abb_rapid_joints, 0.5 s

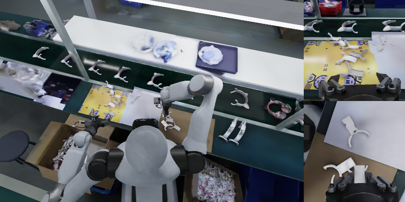R joints -116 -76 53 102 77 -24 -33, 425 -147 76, -1 0 -100, 100 4 -1, 26. L joints 105 -44 -56 -128 -48 35 4, 413 315 119, 78 -25 -58, -29 -96 2, 90. Camera -168 -9 1271, 52 -3 -85, -5 -100 0
T_ROB_R: MoveAbsJ [-115.6,-75.8,52.9,102.2,77.4,-24.2,-32.6], vmax, fine, tool0;
T_ROB_R: g_MoveTo 26.2;
T_ROB_L: MoveAbsJ [104.6,-44.0,-56.2,-128.1,-48.2,35.3,3.8], vmax, fine, tool0;
T_ROB_L: g_MoveTo 89.8;

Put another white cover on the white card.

T_ROB_R: MoveAbsJ [-122.6,-82.6,59.7,90.1,74.4,-25.3,-38.4], vmax, fine, tool0;
T_ROB_R: g_MoveTo 15.1;
